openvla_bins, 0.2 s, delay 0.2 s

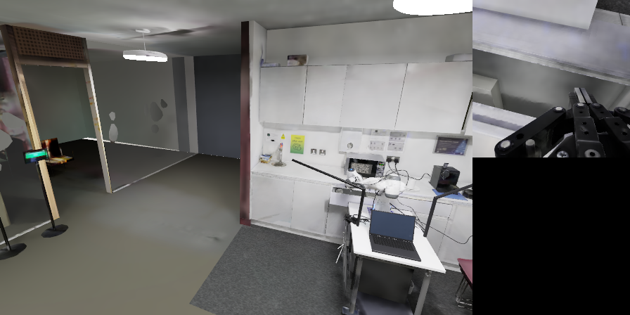R 1301 373 2680, 29 72 63, -95 11 31, 0. Camera 1160, 0 -95 -30

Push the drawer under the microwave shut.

118 146 130 134 130 132 1
